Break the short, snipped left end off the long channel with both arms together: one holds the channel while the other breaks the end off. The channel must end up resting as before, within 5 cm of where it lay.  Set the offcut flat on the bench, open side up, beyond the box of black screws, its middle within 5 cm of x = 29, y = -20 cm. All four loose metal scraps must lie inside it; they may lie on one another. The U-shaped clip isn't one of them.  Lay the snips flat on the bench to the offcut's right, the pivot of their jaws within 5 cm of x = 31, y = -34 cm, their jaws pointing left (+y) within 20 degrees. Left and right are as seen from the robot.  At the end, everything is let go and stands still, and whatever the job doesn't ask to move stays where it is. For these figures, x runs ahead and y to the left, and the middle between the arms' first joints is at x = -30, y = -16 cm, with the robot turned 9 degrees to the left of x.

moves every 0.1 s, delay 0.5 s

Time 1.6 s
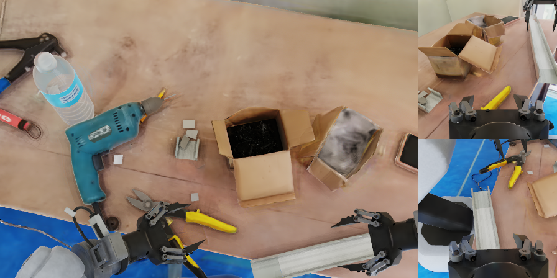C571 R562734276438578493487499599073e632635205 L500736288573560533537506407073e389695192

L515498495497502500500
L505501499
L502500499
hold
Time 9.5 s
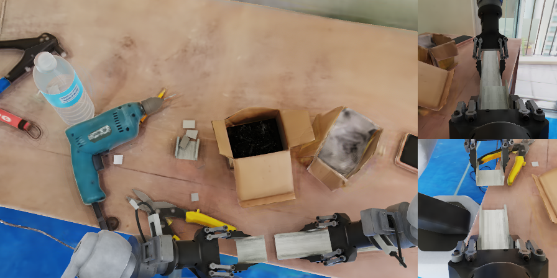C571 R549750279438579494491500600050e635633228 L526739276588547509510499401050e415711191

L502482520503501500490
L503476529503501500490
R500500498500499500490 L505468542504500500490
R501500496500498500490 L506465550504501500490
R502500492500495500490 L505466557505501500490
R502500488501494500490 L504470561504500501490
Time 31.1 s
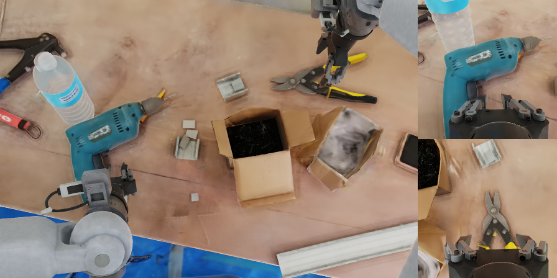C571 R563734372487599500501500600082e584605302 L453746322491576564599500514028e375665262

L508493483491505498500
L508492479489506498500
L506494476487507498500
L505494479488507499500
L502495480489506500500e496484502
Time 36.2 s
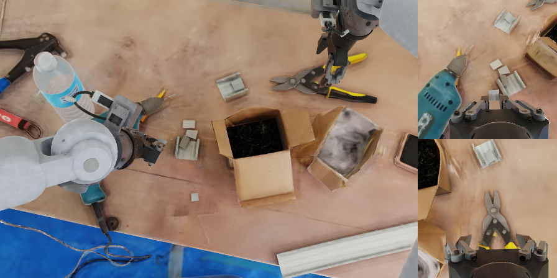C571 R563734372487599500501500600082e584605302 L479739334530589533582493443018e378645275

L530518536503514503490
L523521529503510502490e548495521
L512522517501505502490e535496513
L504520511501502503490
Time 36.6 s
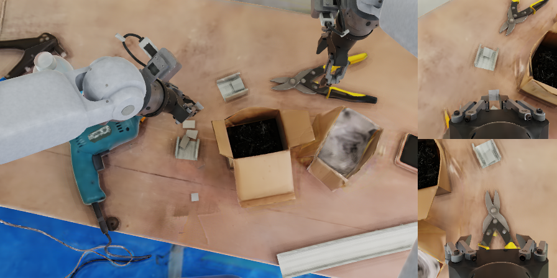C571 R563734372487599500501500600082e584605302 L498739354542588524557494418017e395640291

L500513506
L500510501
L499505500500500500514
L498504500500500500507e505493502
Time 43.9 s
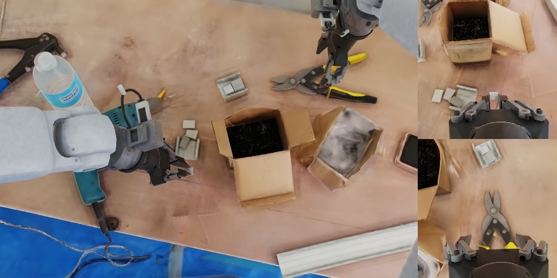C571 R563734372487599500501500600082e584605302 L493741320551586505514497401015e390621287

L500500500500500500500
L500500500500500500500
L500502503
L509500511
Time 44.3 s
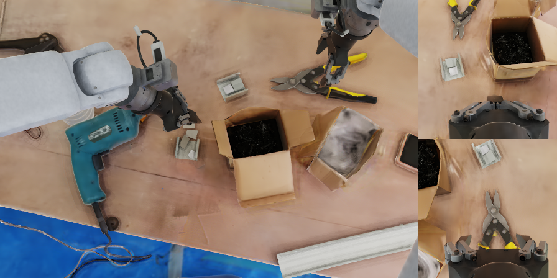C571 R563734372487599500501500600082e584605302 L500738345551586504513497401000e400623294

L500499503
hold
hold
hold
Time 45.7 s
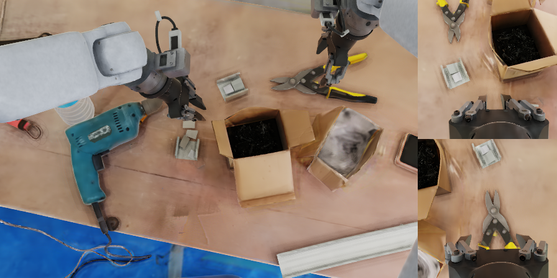C571 R563734372487599500501500600082e584605302 L500741346545589497494500400026e409622299

L496502493500504502500
L499501497
hold
hold
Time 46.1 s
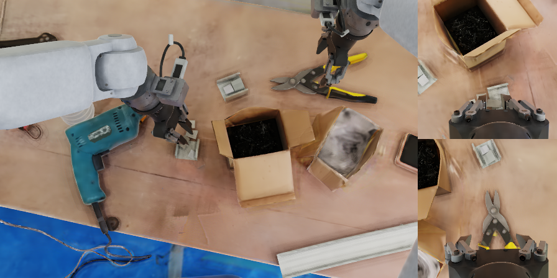C571 R563734372487599500501500600082e584605302 L492743334534593488466500406026e408619298

hold
hold
L499503499
L500505498
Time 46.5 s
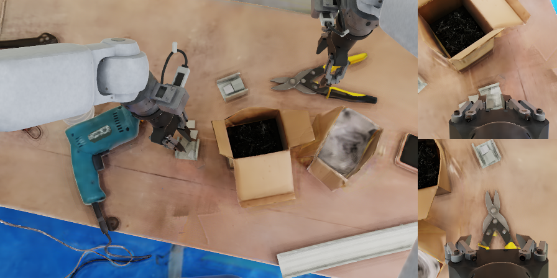C571 R563734372487599500501500600082e584605302 L491744331532594486461500408026e409618298

L502510497500501500500
L503513496
L503515496
L504515497
L504512498
L503510498e498513501
L501507500e496511500
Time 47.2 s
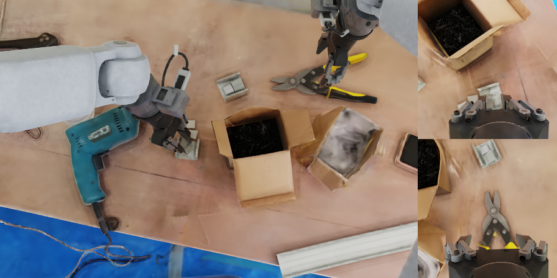C571 R563734372487599500501500600082e584605302 L491746330531594486460500408026e409619299

L502505499
L500505498
L499505498
L499505498
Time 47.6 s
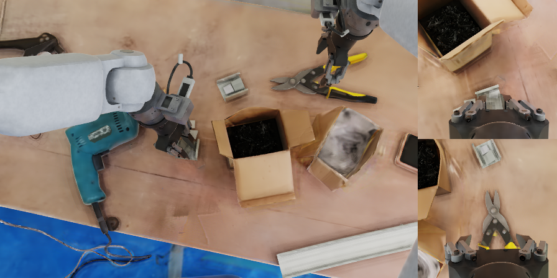C571 R563734372487599500501500600082e584605302 L493751329531594486460500408026e411622300

L499504498
L499504498
L499505498
L499505498
L499504498
L499504498
L499505498
L499505498
L499504498
L499504498
L499501498
L499497499
L500497498499500497495
L502498499497499493495
L503500500496498492500
L503500500497498492500
L503499500498499495500
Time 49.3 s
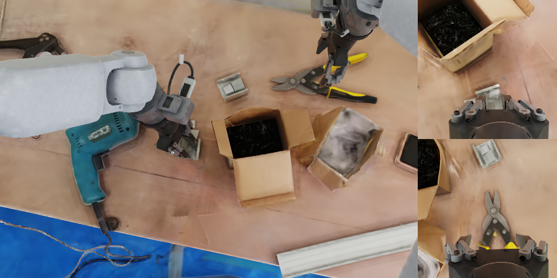C571 R563734372487599500501500600082e584605302 L493752330532594486460500408026e410625299

hold
L502499501
L502499500
L502499500
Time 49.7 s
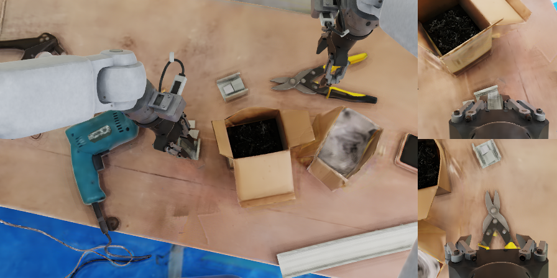C571 R563734372487599500501500600082e584605302 L494751329539590483460500408022e407627298

hold
hold
hold
hold
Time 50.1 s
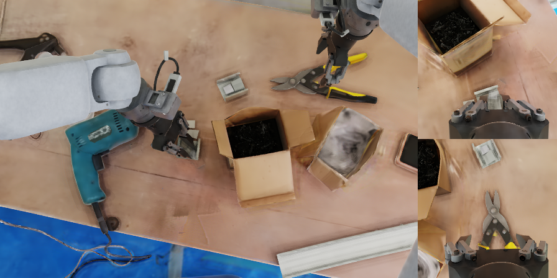C571 R563734372487599500501500600082e584605302 L494751329542589482461500408022e406628298

L501501500
L501502500
L501503500
L500503501
L500502501
L499502501
L499502500501500500479
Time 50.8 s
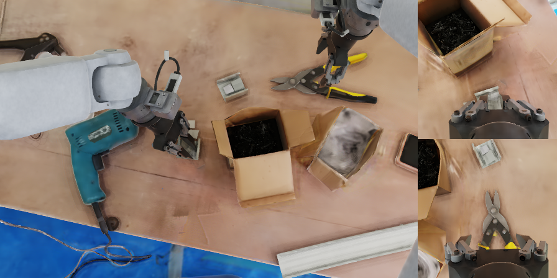C571 R563734372487599500501500600082e584605302 L494751329542589482461499408022e406628298

L499502500501500500479
L498502499500500501485
L498502499500500501485
L496498500500500501485
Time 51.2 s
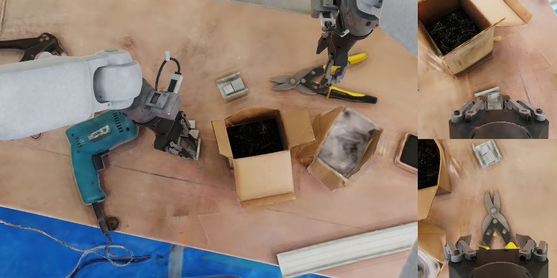C571 R563734372487599500501500600082e584605302 L495752329542589482461499408022e406629298

L495494501
L494488503
L495484504
L495483504
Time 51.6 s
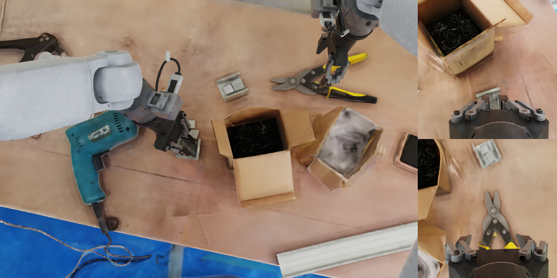C571 R563734372487599500501500600082e584605302 L495752329543589482461500408016e406628298

L496483504
L499488503
L501493503
L503497501
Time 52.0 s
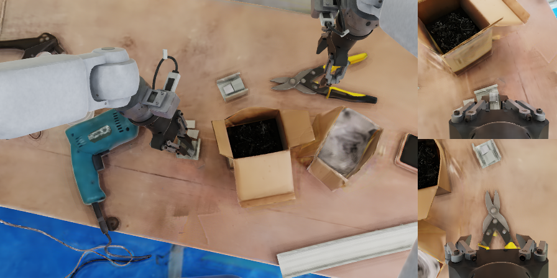C571 R563734372487599500501500600082e584605302 L493749329541589482461499408016e405627297

L503497501
L503497502
L503497502
L502497502
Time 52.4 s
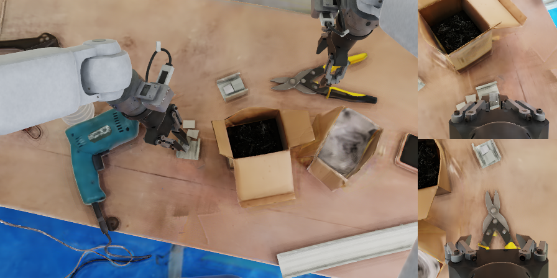C571 R563734372487599500501500600082e584605302 L490745330541589482461499408016e403624296

L501498501
Le497503499
hold
hold
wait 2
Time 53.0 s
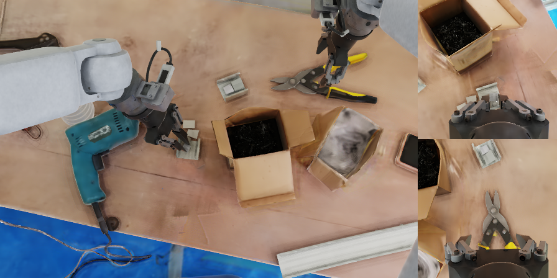C571 R563734372487599500501500600082e584605302 L491745330542589482461500408016e403624296

L502499505500498500490
L505498511500495500490
L513495525500490499490
L519494534500487499490
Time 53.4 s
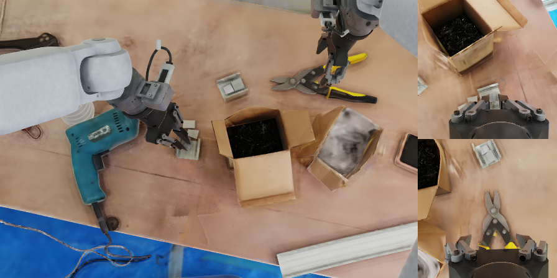C571 R563734372487599500501500600082e584605302 L491744331542589482461500408016e403624296

L525493547501482500490
L529493556501478500490
L531497556500478499490e523525511
L529503552500479499490e525530510
L526509540500484499490
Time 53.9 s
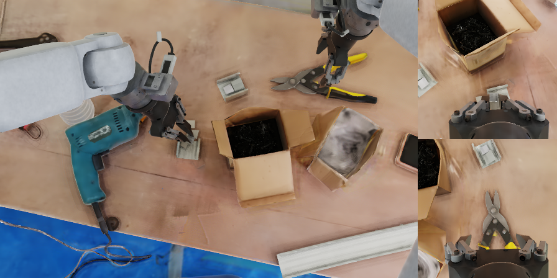C571 R563734372487599500501500600082e584605302 L494743337544589486470499404016e405626297

L522512531500488499490
L513515520500493500490
L507515511500496500490
L504510505
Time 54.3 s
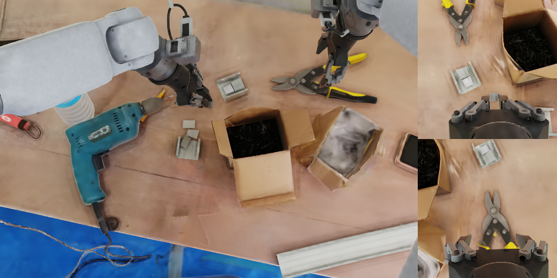C571 R563734372487599500501500600082e584605302 L505742357545589499500500400016e413632301

L502506503
L502502502500500500514
L501500501500500500505
hold
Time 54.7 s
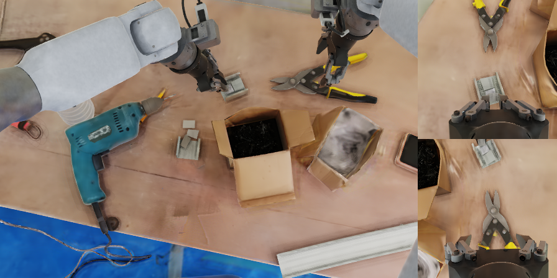C571 R563734372487599500501500600082e584605302 L513747368545589506514500401016e422639304

hold
hold
hold
hold
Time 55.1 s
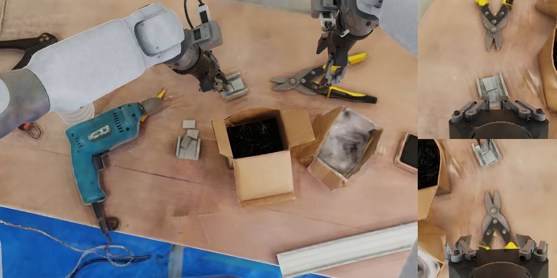C571 R563734372487599500501500600082e584605302 L514749369545589506515500401020e424641304

L500497500
L499494500500501500500
L496489498502505501500
L494486497503509502500
L491484493504515503500
L488483491505520504500
L484486489506525506523
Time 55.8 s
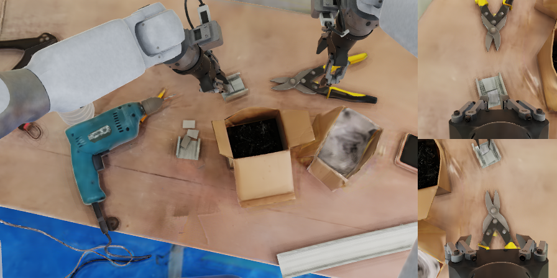C571 R563734372487599500501500600082e584605302 L514749368545589506515499401021e424641304

L483489487507529507523e498487499
L484493485507531507516e499492499
L487493485506531506500
L485496486506532507500
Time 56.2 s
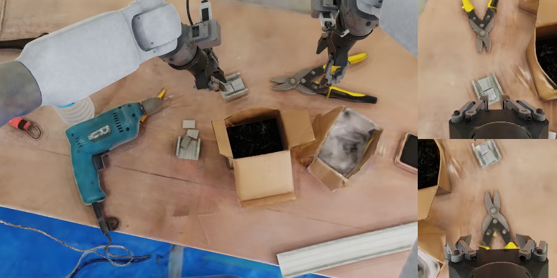C571 R563734372487599500501500600082e584605302 L511743366544590503498504400021e423635304

L484499486506532508500
L484501486505532509500e503499501
L484500486505532509500e500502500
L490501485504531506500
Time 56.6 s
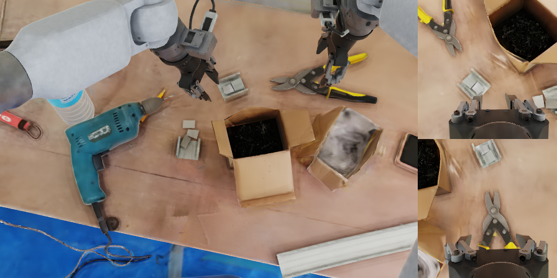C571 R563734372487599500501500600082e584605302 L505739360534594495456511411042e422629304

L489502486503531507500
L489506488503526507500
L491510489503522506500e499510501
L492512491502516504500e495517500
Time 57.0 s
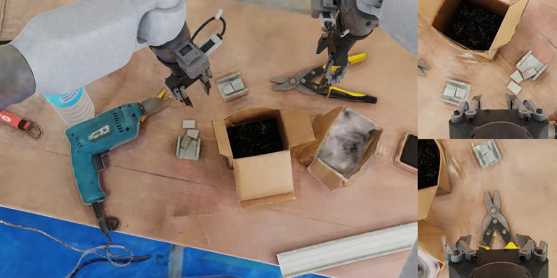C571 R563734372487599500501500600082e584605302 L497739355519598490419510442043e424625304

L499512491500511502500
L500509495500506501500
L501508498
L499506499e497512500
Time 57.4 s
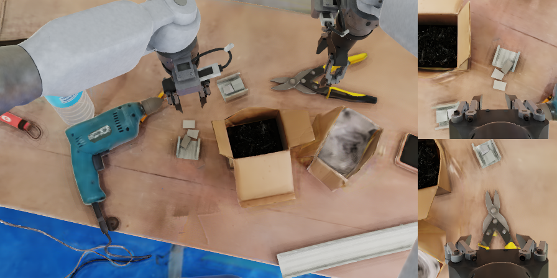C571 R563734372487599500501500600082e584605302 L492740351505599491402503480043e426625305

L499503499e497510500
L502501499
hold
hold
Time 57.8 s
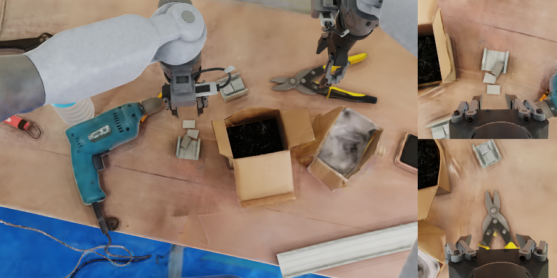C571 R563734372487599500501500600082e584605302 L491744348501600492400500493043e425629305

hold
L501503501
L501507501
L501514499
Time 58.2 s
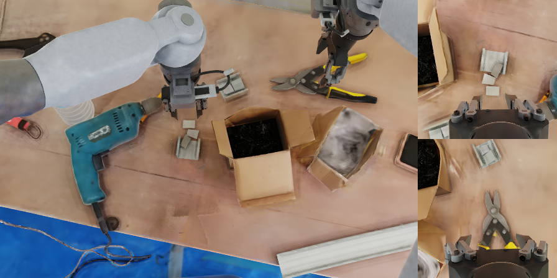C571 R563734372487599500501500600082e584605302 L491745348500600492400500493043e424631305

L500518499e499520499
L499516498e498520499
L501510498
L500504500
L500502500
L500502499500500500460
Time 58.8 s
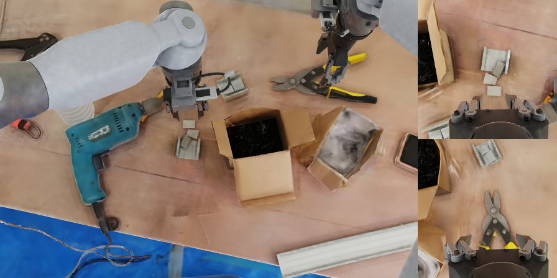C571 R563734372487599500501500600082e584605302 L491749348500600492400500494043e425634305

L499502499500500500460e497510499
L500496499499500500469e495508498
L500490499499500500476
L501482502500500500476
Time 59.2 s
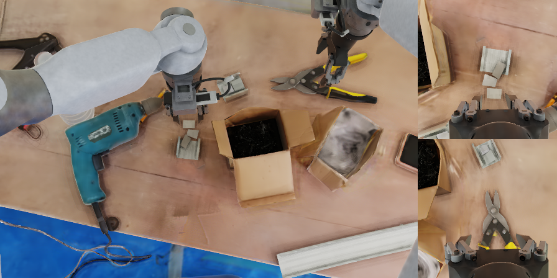C571 R563734372487599500501500600082e584605302 L491752348501600492400500494043e424638304

L500478503500500500476
L500485503
L500494502
hold
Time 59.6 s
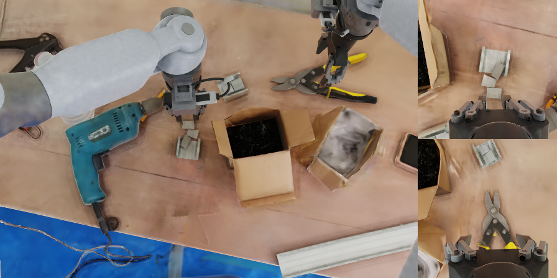C571 R563734372487599500501500600082e584605302 L491751348500600491400500494026e423640304

hold
L501498501500496499490
L502497502500493498490
L503495505499486497490
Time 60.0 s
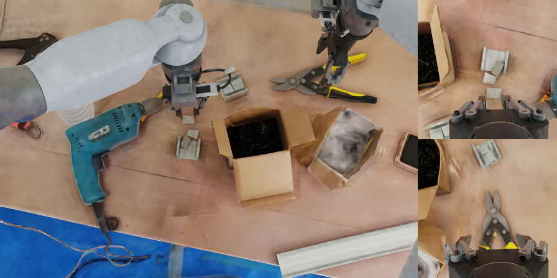C571 R563734372487599500501500600082e584605302 L491746348500600491400500493026e423637304

L506494506498480496490
L508492510498473495490
L509491511498468494490
L510491512498466494490
L511493512497466494490
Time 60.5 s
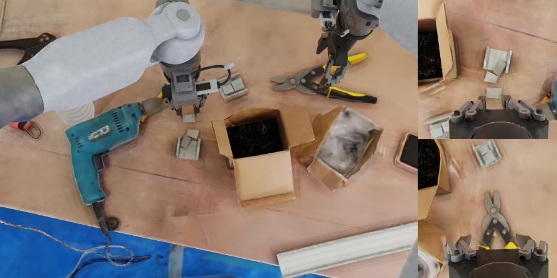C571 R563734372487599500501500600082e584605302 L492745349503600491401502486026e422637304

L513494511497466494490e491517496
L512495512497466495490e491519495
L514496511496466494490
L515497512496466494490
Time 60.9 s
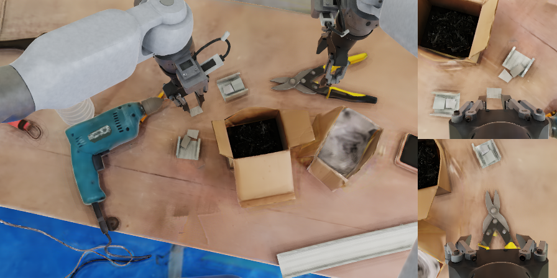C571 R563734372487599500501500600082e584605302 L495742353514599491415507447026e419639303

L513500513496466496490
L515502513495466497490
L518505512495469497490
L517509512496471498490
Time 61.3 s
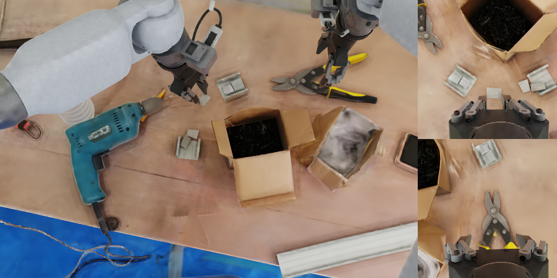C571 R563734372487599500501500600082e584605302 L500739358524597497452509413026e415644301

L505515516497477503490e535444515
L500521517498479504490e537462512
L496521515500487504490e528484506
L496518508500495503490
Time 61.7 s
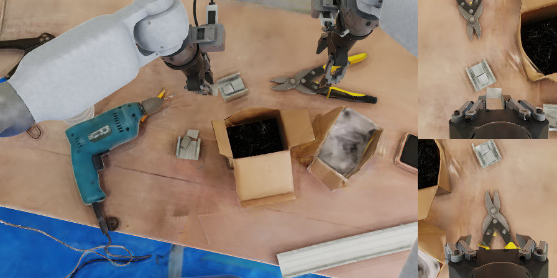C571 R563734372487599500501500600082e584605302 L506739363531595504500504400026e417648301

L499511504
L501507501
L500504500500500500514e508492501
L500502500500500500506e508489501
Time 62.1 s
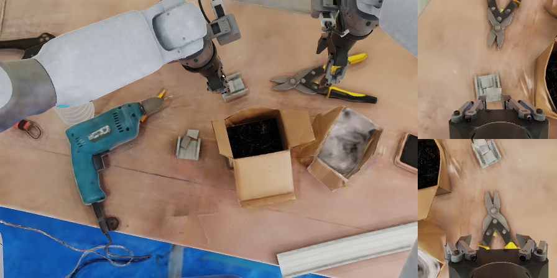C571 R563734372487599500501500600082e584605302 L512744366530595508529499404026e428635305

L497501502
L498500501
hold
hold
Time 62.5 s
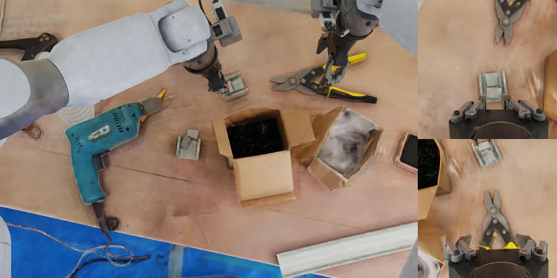C571 R563734372487599500501500600082e584605302 L512748368529595509532499405026e431635306

hold
L499495500
L499491500
L497478500
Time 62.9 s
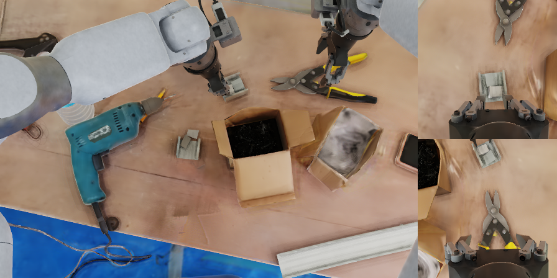C571 R563734372487599500501500600082e584605302 L512749368529595509532499405031e433633306

L496467498
L497458499501500500529e494464496
L497457498500501500529e496462495
L495469499501501501521
L496480499500500500506
L499492497e502488498
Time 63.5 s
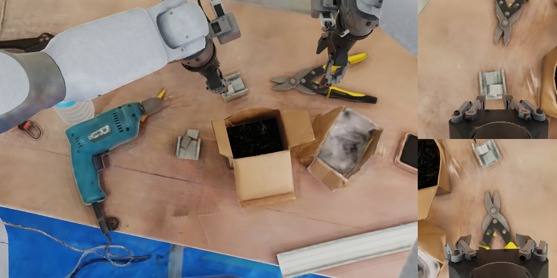C571 R563734372487599500501500600082e584605302 L511743368528596509532499405031e431629306

L501496499e505491499
hold
hold
hold
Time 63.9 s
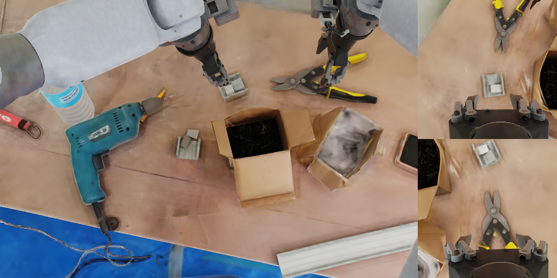C571 R563734372487599500501500600082e584605302 L509729368528595509532500405059e429617304

hold
hold
hold
hold
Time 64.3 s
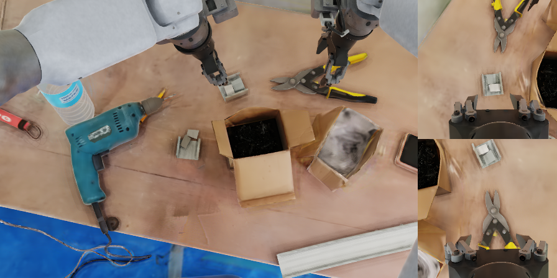C571 R563734372487599500501500600082e584605302 L509728367529595509532499405060e430615304

hold
hold
hold
hold
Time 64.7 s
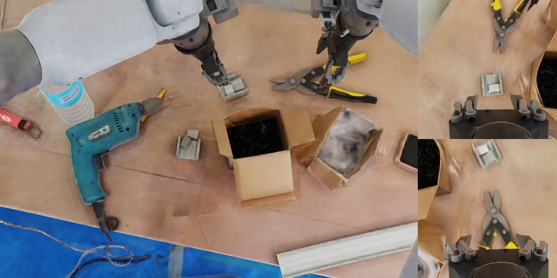C571 R563734372487599500501500600082e584605302 L509728367529595509531499405060e430615304

hold
hold
hold
hold
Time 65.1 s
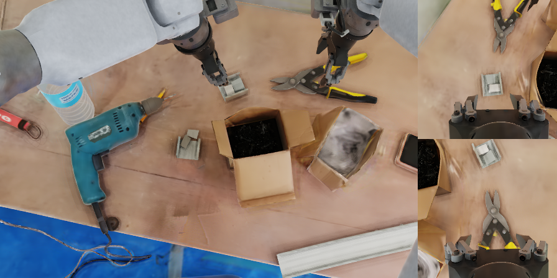C571 R563734372487599500501500600082e584605302 L509728367529595509531499405060e430615304

done
